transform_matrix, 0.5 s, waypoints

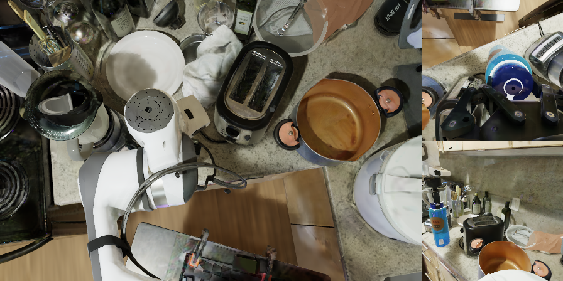R 390 206 263, 0 0 -100, -1 100 0, 69. Camera 264 84 1147, 19 4 -98, 24 -97 0
matrix: -1.000 -0.006 -0.001 0.390 -0.006 1.000 0.000 0.206 0.001 0.000 -1.000 0.263; gripper: 0.069

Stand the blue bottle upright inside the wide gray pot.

matrix: -1.000 -0.008 -0.009 0.387 -0.008 1.000 0.000 0.177 0.009 0.000 -1.000 0.354; gripper: 0.029
